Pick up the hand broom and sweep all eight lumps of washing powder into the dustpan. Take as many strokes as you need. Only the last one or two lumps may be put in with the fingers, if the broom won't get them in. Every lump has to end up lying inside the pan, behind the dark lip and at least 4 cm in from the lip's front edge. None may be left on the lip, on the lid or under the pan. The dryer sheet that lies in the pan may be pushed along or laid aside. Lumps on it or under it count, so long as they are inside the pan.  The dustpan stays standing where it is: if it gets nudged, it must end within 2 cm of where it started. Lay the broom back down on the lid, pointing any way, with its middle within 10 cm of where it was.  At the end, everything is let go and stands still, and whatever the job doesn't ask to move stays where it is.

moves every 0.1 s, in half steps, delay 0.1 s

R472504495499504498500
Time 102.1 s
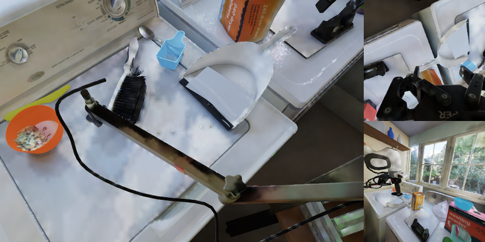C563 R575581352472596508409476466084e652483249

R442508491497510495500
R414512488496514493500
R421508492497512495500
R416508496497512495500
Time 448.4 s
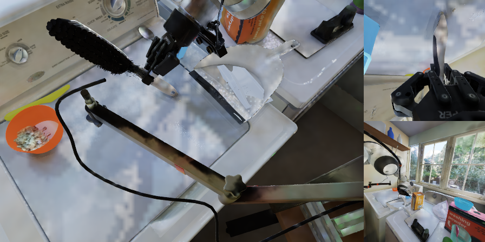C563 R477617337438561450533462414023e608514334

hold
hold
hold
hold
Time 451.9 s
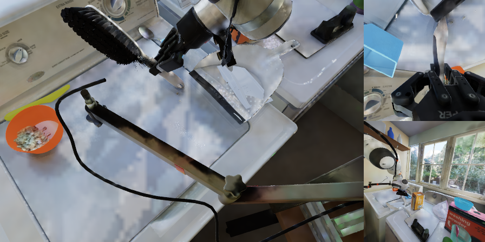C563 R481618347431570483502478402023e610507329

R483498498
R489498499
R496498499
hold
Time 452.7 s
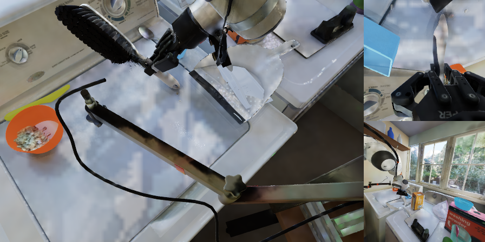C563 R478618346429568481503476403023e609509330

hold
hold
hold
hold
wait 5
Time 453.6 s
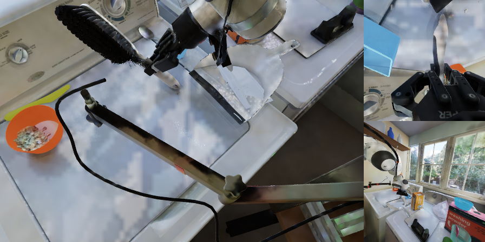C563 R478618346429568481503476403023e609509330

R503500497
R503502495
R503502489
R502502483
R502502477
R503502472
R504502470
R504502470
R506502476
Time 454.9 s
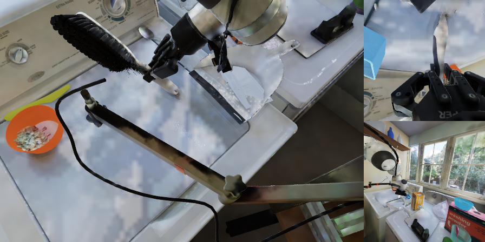C563 R478618341430568479505476403023e609508330

R503476503502506501490
R509460504502506501490
R516446504
R516456500
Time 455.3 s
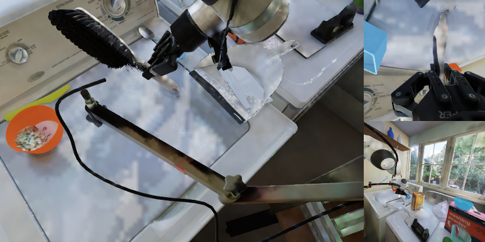C563 R478615342429568480504476403023e609507329

R515470496
R514486490
R510494489
R508498490
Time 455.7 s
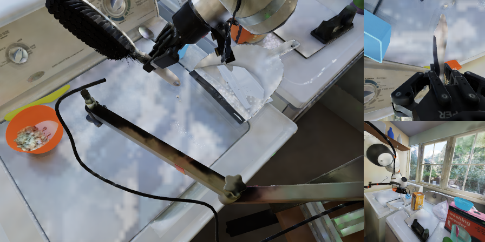C563 R479611343429568482504478403023e611504326

R506496492
R504494493
R503494497
R502496499
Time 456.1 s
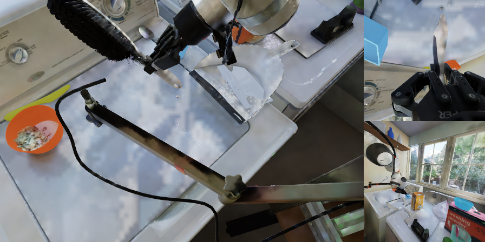C563 R479611342429568481502475403023e611503326

hold
hold
hold
hold
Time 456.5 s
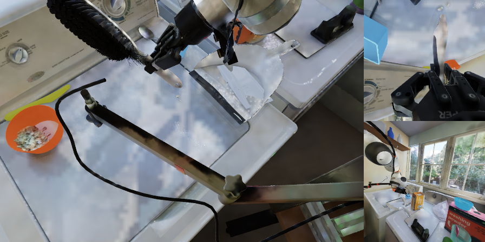C563 R480610342429568481502476403023e612503326

hold
hold
R488494509508490490490
R478484518513480480490
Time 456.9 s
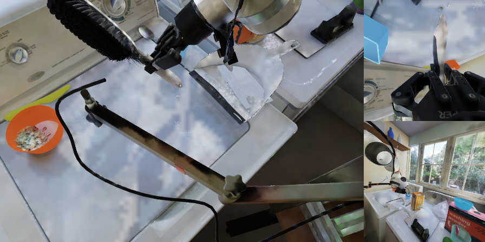C563 R480610342429568481503477403023e611502325

R467474525519472472490
R458458528522472467490
R457460526522470467490
R460472527522470465490
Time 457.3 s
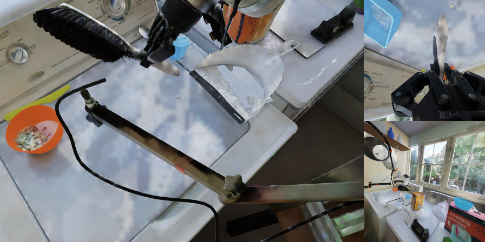C563 R476607345441578479516485402023e605500317

R468492529520468468490
R473510530521466470490
R473524530520462474490
R469534531520462474490
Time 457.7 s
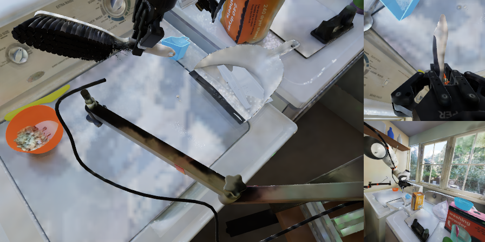C563 R473601347456587479532493406023e600500313

R465540532520460474490
R463544533520458476490
R463544533520458476490
R463546533520456476490
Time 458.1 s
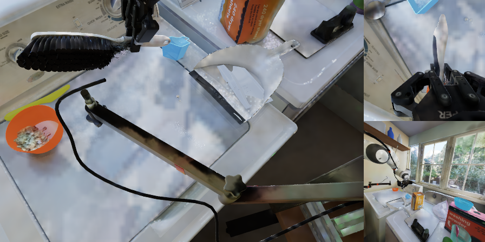C563 R471602349470593480550498414023e594505314

R465546530521456478490
R466546528520454480490
R469548525519452485490
R473550524515452488490
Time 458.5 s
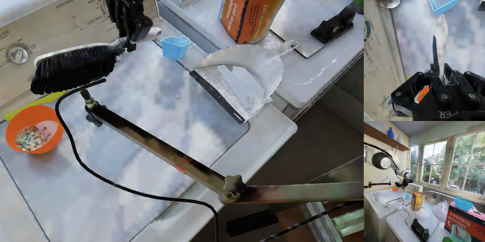C563 R468603351483597483569500428023e587513315

R477550523514450490490
R480550520514450490490
R482550517514450490490
R483550513514450490490
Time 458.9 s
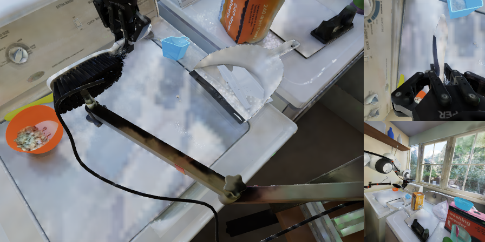C563 R466605352490598485585501447023e582519316

R482550511512450491490
R484552509512450491490
R484560509511448493490
R485570506509448494490
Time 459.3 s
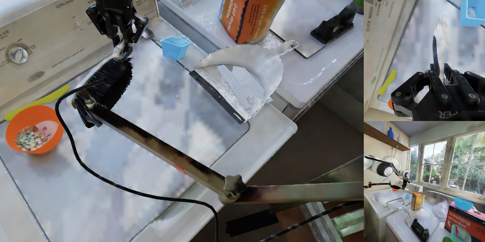C563 R465608352495599488596501472023e578524315

R487578506509448495490
R489582505507450496490
R491582505507456496490
R491578506507464496490
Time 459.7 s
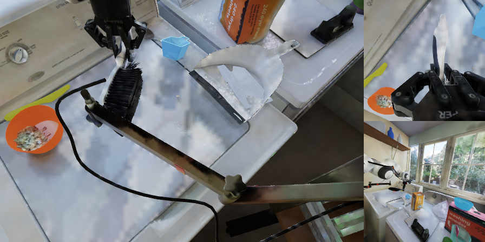C563 R464614351499599489600501498023e576529315

R489568507507474496490
R490564509505484497490
R490558509506492498490
R490556509506496498490
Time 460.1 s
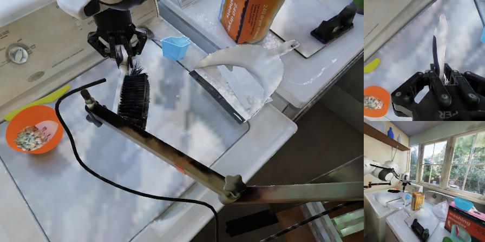C563 R464620350501599489599501511023e574533315

R490556509506498498490
R490556509506498498490
R489556511506498498490
R489554511506498498490
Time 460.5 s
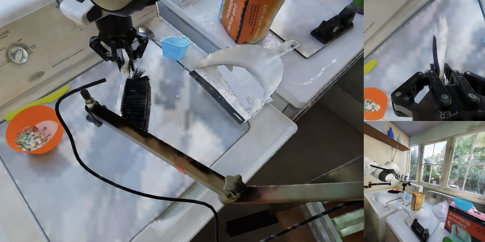C563 R464622350501599489599500512023e574534316

R489548511506500500490
R488544509508500500490
R488540509508500500490
R490538509508500498490
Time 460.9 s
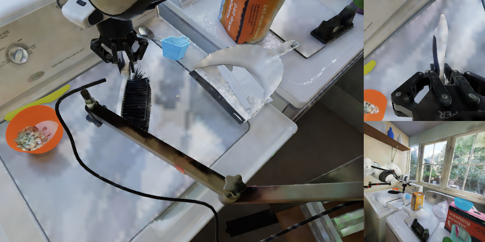C563 R464624351501599489599500512023e574535316

R492538508508500498490
R492538508506500498490
R491534506
R491524505
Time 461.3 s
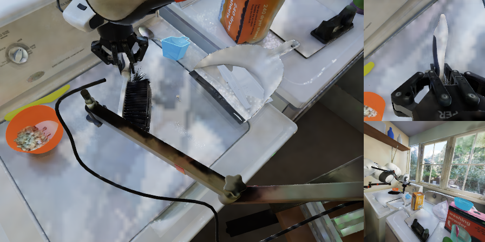C563 R464627351502600490599500513023e573537316

R493512504
R497500503
R499494502
R502492501
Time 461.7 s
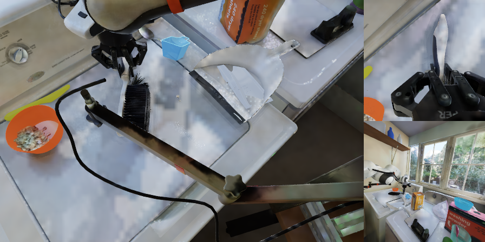C563 R462630351501600491599500512023e572540316

R504494501
R506498498
R506500498
R505500497
R505500497
R506500498
R506500498
R506500498
R506500498
R505498497
R505498497
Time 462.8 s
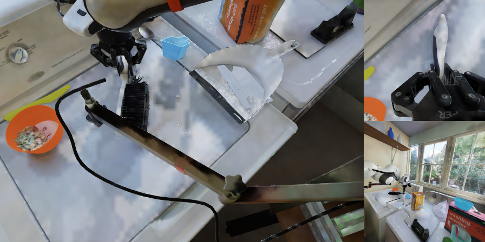C563 R462629352501600492599500512023e572540316

R503498497
R504498499
R504498499
R502496499
R502496499
R502496499
R502496499
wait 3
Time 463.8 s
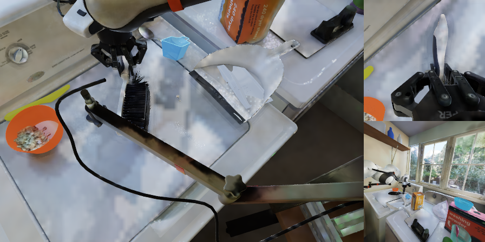C563 R463629352502600492599499512023e572539315

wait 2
R500508500502500499490
R500512500
R498514501
R496516501504500501490
R494518502505500503490
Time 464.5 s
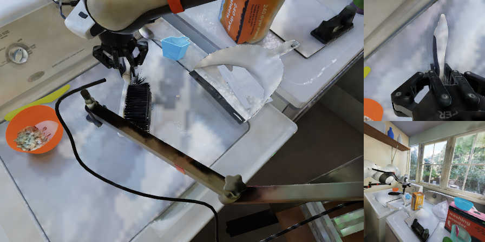C563 R464630351503600492599498512023e572539315

R492516502507500502490
R488512503505498505490
R489508505505498505490
R487504506505498505490
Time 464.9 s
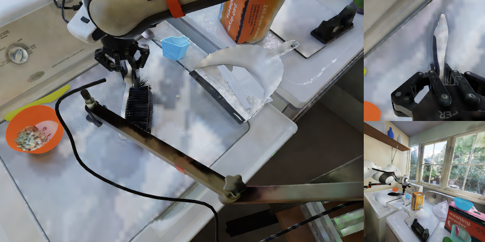C563 R464632351503600492599498512023e572539315

R488502507505498505490
R488502507505498505490
R491502506505498503490
R495502503
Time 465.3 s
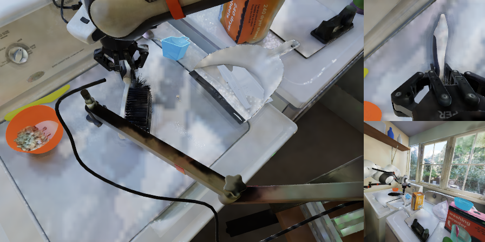C563 R463632351502600493599499512023e572539315

R497502503
hold
R498500501500500500529
R498500501500502500529
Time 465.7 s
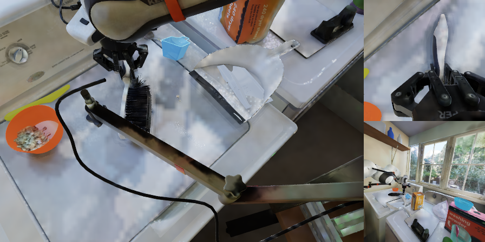C563 R463632352502600494599499513023e572539315

R498500501500502500529
R500500500500502500521
R500502500500500500513
hold
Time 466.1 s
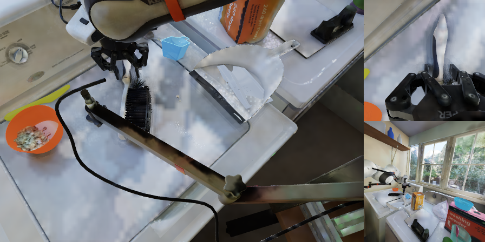C563 R463632352502600494599499512050e572539315

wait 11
R500472500
R501440498
R509416495500508500500
R518400491502516499500
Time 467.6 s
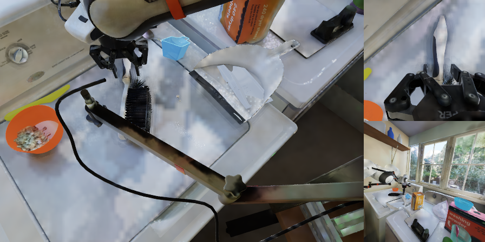C563 R462629352501600495599500512052e572537315

R538400486501532498500
R553408482501542496500
R566416482501550496495
R570420481499554496495
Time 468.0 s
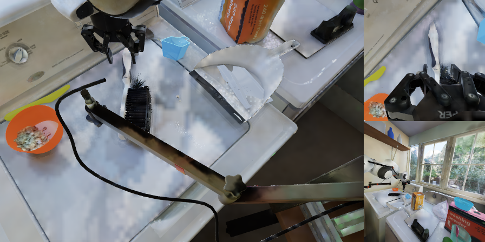C563 R463616352499600499600501497052e576528314

R570430481499556498495
R570438481500558500500
R563454481498558501500
R559468482496558501500
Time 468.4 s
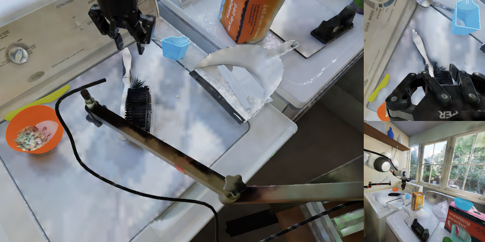C563 R471606352500600502595500470047e582516311

R555478483494556502500
R552482484494556502500
R549484483494556502500
R547484483494556502500
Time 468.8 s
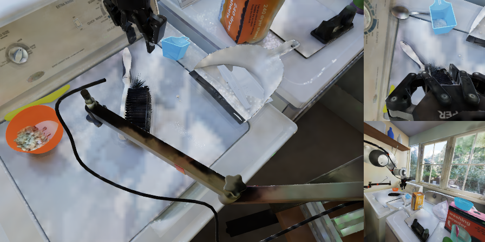C563 R477603351501600502583500444047e586509309

R547484481495556503500
R545482482497558503500
R547482481497558503500
R545482482497556503500
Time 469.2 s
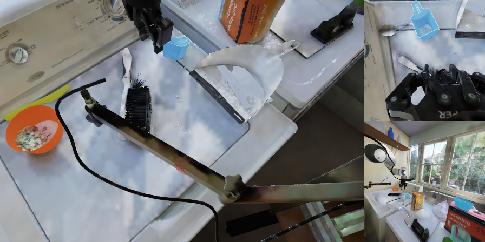C563 R483602351501600502564501423047e590504307

R544482480495556503500
R544482480495556503500
R542482480495556503500
R542482480497556503500
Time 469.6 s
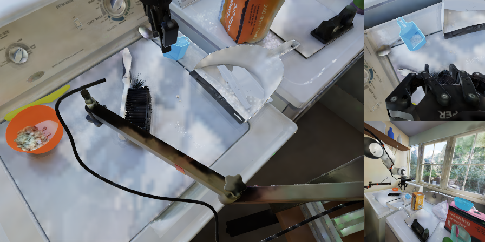C563 R489601351501600502539501408047e594499305

R542482480497556503500
R542482478497556503500
R540484479497556503500
R539484477497556503500
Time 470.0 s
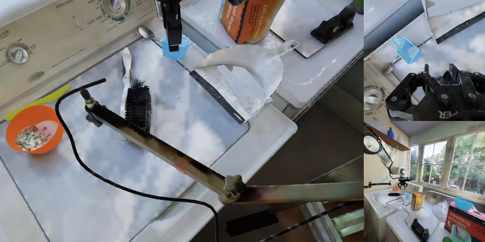C563 R495599351502600502512501401047e598495302

R537484478497556503500
R537484478497556503500
R540486479497556503500
R542486480497556503500
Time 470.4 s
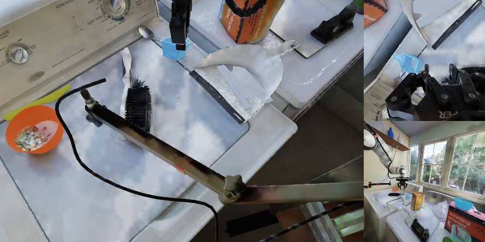C563 R501598351502600502483502401047e602492300

R545488482497556503500
R547488481497554503500
R547488483497554503500
R547490483497556503500
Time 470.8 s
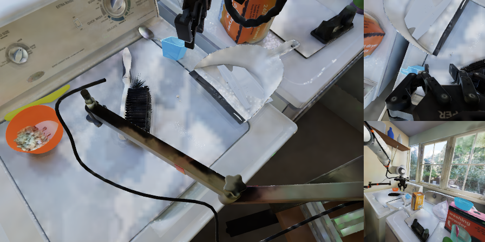C563 R508598351502600501456502410047e606489298

R547490483497556503500
R547490483497556505500
R545490484497554505500
R545490484497554505500
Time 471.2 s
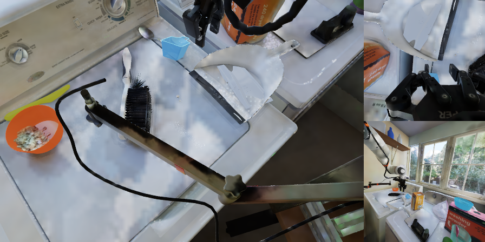C563 R515598352502600501432502426047e610487295

R545490484497556503500
R546490486497556503500
R546490486497556503500
R546490488497556505500
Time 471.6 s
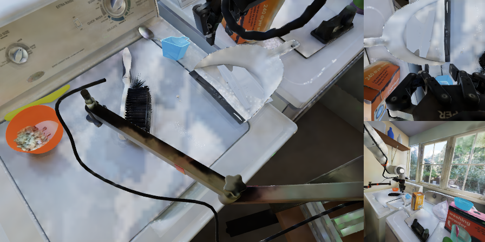C563 R522598352502600501414502448047e614484293

R546490488497556505500
R547490489497556505500
R546490488497556503500
R546490488497556503500
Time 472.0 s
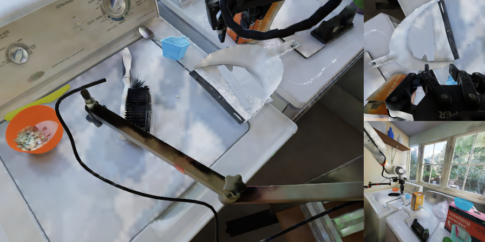C563 R529598353502600501403502475047e619483290

R544492488497554503500
R545492490497554505500
R544492492497556505500
R544492494497556505500
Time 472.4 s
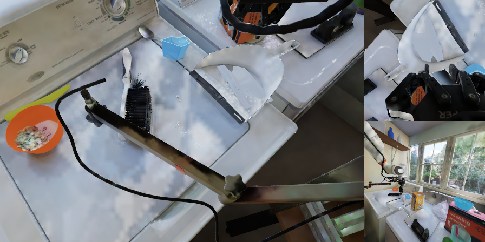C563 R537598353502600501400502503047e623481288

R549494499499556504500
R555496504499556502500
R561500511499556502500
R564502516499556502500
